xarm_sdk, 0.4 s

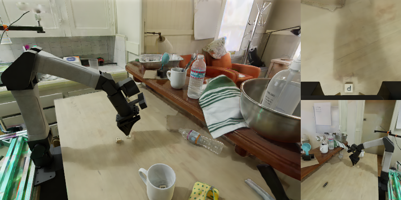R 335 -77 39, 39 -17 -90, -41 -91 0, 35. Camera 125 -590 488, 48 74 -47, 85 -53 3
arm.set_servo_cartesian([335.0, -77.4, 38.7, -179.7, -25.4, -24.3])
arm.set_gripper_position(402)

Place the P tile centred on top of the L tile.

arm.set_servo_cartesian([337.0, -77.5, 30.1, -179.7, -25.3, -24.4])
arm.set_gripper_position(398)
